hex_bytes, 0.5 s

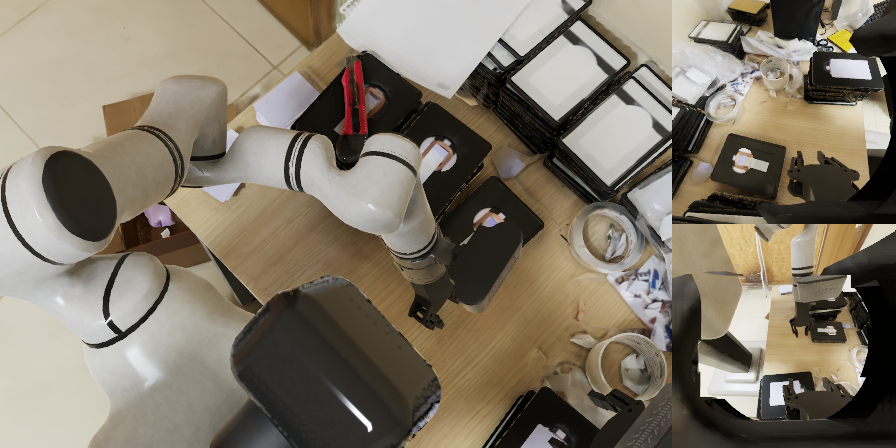R 262 808 36, -33 88 32, 70 0 72, 61. L 140 937 188, 29 94 -20, -57 1 -82, 33. Camera 1011, 0 95 31, 100 0 0

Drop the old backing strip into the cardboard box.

80080080080080080000BA3D6BB8E588293B6F7793
